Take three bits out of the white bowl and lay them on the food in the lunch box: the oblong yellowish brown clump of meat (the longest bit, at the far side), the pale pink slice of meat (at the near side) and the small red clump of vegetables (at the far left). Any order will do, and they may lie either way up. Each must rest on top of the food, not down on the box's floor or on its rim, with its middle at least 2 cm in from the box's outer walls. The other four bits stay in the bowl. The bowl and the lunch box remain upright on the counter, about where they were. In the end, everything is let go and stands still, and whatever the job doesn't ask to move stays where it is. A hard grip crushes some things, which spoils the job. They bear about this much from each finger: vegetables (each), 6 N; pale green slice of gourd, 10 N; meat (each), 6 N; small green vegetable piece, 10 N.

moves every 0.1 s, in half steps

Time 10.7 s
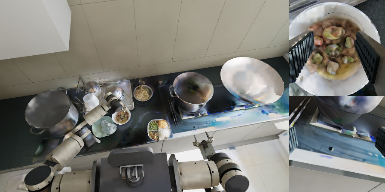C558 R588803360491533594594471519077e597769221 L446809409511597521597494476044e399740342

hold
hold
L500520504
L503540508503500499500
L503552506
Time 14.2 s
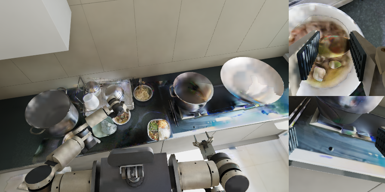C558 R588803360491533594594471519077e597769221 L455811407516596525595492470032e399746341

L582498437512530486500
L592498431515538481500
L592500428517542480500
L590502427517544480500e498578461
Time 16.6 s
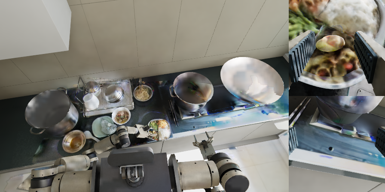C558 R588803360491533594594471519077e597769221 L508816367567572520541486410042e405780317

L431436532e466494523
L410464552493480505487e471496517
L400492563485458512487
L401498559482450518491
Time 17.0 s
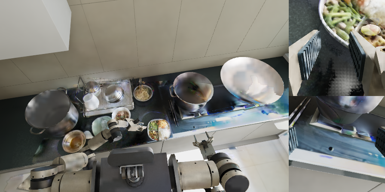C558 R588803360491533594594471519077e597769221 L487810378556578526561483422031e400778321

L408498556481446519500
L416498553482444518500
L420498551482442518500e506456537
L420498551479444518500e500442547
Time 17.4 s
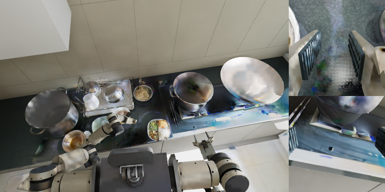C558 R588803360491533594594471519077e597769221 L468811390530590532590485459030e403770327

L413496554481444519500
L411496555482444518500
L408496556482446518500e500410547
L418500550485458515500e488414545
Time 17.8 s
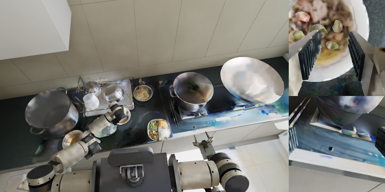C558 R588803360491533594594471519077e597769221 L449811401505597525600495501030e404755336

L424504546490468511500
L451512529495484506500
L473516517
L487510507e482492509
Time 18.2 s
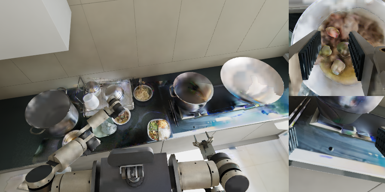C558 R588803360491533594594471519077e597769221 L439814407498598522599499511030e403747339

L496500500e487494507
L496498503
hold
hold
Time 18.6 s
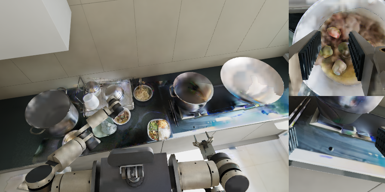C558 R588803360491533594594471519077e597769221 L439814407498598522599499512030e402747340

hold
L497498501497474492490
L494498499494448486490
L496498498495446484494
L498498499495446484500
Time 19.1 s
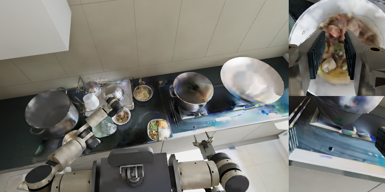C558 R588803360491533594594471519077e597769221 L438813407501598518588490546021e402746340

L496500498493446483500e482488509
L498498499493448483500e477492510
L492500503494446486500
L496500500495446484500
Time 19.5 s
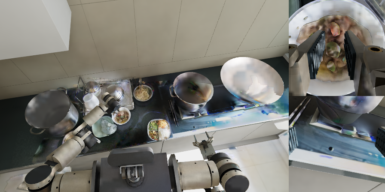C558 R588803360491533594594471519077e597769221 L437813407507599515559483579021e399745341

L496500500495446484500
L494500499493446483500
L496500498496472491500e480504503
Le486494506
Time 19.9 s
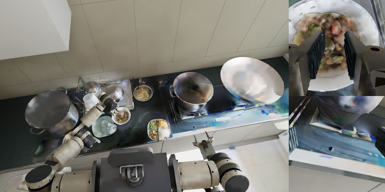C558 R588803360491533594594471519077e597769221 L437813407512598514533482593021e396748341

hold
hold
hold
L507516504
L511530508
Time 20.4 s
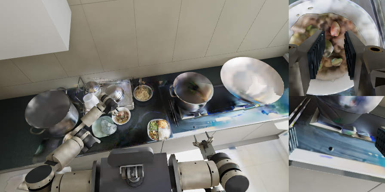C558 R588803360491533594594471519077e597769221 L437816408512598515532482593021e396747341

L511538508
L510542507
L507534504
L504528502e498494504
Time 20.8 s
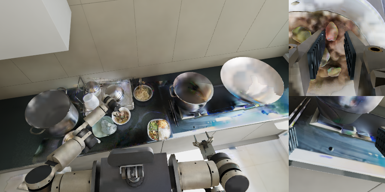C558 R588803360491533594594471519077e597769221 L440824409512598514532482593021e399746341

L502522501e493494505
L496514500
L498508499
hold
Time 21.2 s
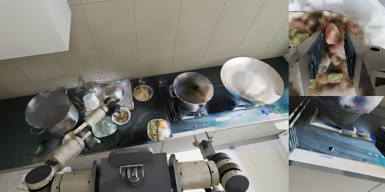C558 R588803360491533594594471519077e597769221 L440826409512598515533482593021e399745341

hold
hold
L499502497500500500495
L497504496500500500495
L499502497500500500491
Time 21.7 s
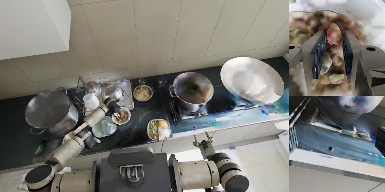C558 R588803360491533594594471519077e597769221 L439827409512598515533482593016e398746341

L500502496500500500494
hold
L498500499
L498486499e487492507
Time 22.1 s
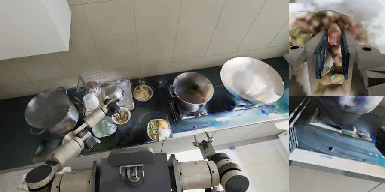C558 R588803360491533594594471519077e597769221 L439826408512598514533482593014e397746341

L500472500e485486508
L502452501
L508436497
L508446497
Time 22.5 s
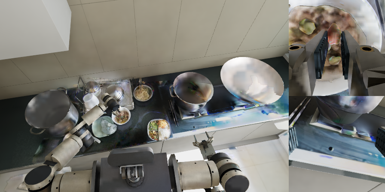C558 R588803360491533594594471519077e597769221 L440816408512598514533483593014e396743343

L507460499
L504480500
L503496499
hold
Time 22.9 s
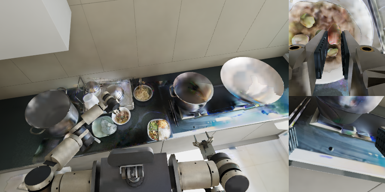C558 R588803360491533594594471519077e597769221 L441812407512598515533482593014e396741343

hold
hold
L517498493506510501500
L539498486512520502500
L547500484515526501500
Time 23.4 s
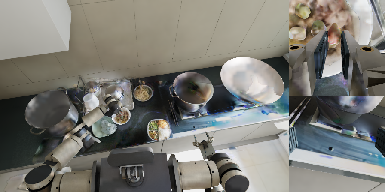C558 R588803360491533594594471519077e597769221 L447811406513597520542477588014e395745342

L547500484518532500500
L542500484518534500500
L540500485517532502500
L537500485519530503500e505542482
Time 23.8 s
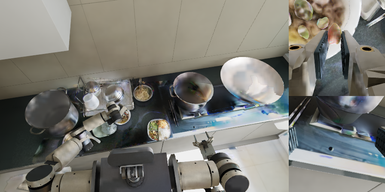C558 R588803360491533594594471519077e597769221 L456811403518594530563466570014e393753340

L534500486519532503500e507548479
L537500485518532500500
L534498486518532500500
L532500487517532502500
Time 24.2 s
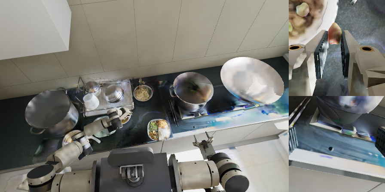C558 R588803360491533594594471519077e597769221 L464811400525589538578458546014e393760337

L532500487519532503500e508542475
L532500487519532503500e514548469
L535502484516532499500
L531500489518532500500
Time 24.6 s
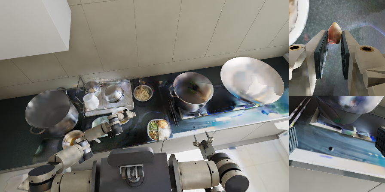C558 R588803360491533594594471519077e597769221 L471810398535583543587454518014e393768332

L528502490519530503500e503532477
L529502488519532503500e510536472
L531502484517532502500
L530500486517530502500
